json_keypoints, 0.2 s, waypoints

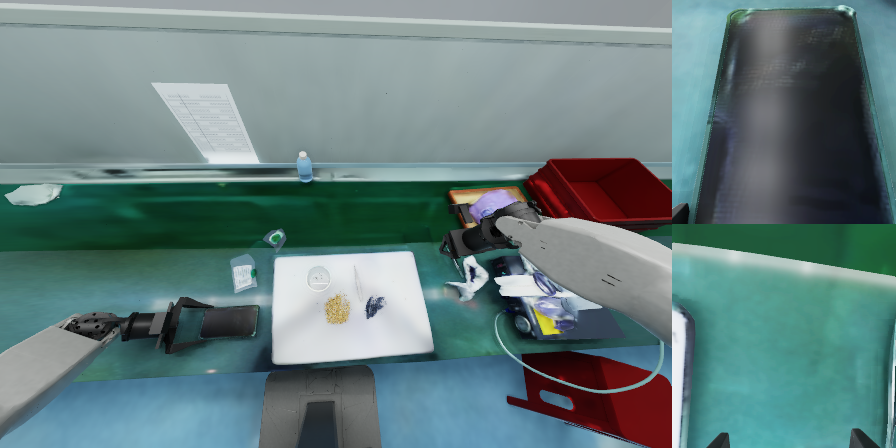R 538 -396 88, 13 6 -99, 15 -99 -4, 47. L 369 300 -5, 2 -86 -51, -100 -3 0, 81. Base. Camera 344 -36 609, 47 -5 -88, -4 -100 4
{"right": {"points": [521.5, -402.8, 206.8, 532.7, -363.1, 89.3, 542.7, -428.9, 86.9]}, "left": {"points": [366.0, 403.3, 56.8, 318.5, 298.7, -4.4, 419.4, 301.7, -4.7]}, "base": [0.0, 0.0, 0.000]}

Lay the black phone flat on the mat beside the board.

{"right": {"points": [508.4, -459.1, 202.8, 517.0, -426.2, 83.4, 527.2, -489.3, 83.8]}, "left": {"points": [366.7, 403.3, 55.8, 314.2, 298.7, -5.3, 424.2, 301.1, -4.8]}, "base": [0.0, 0.0, 0.001]}
